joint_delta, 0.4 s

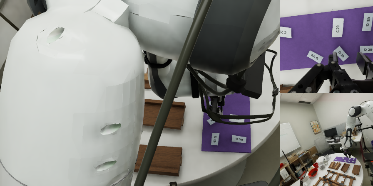R joints -54 32 15 -134 -27 163 -80, 402 -280 70, -1 1 -100, -91 42 1, 40. Camera -84 -175 853, 61 10 -79, -15 -96 -23

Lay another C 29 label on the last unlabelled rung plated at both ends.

R487576468560492525478499
